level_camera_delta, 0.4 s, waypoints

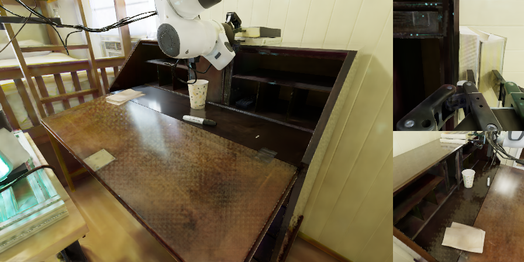R 156 21 741, 64 0 77, 0 -100 0, 23. Camera 299, 0 47 88, 100 0 0

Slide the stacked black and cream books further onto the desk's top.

R518504516500504501499
